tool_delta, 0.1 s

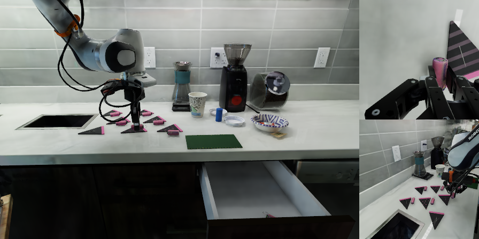R -169 314 699, -2 100 1, -15 -1 99, 19. Camera 351, 0 38 93, 100 0 0

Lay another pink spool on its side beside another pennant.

R502493509502499499481
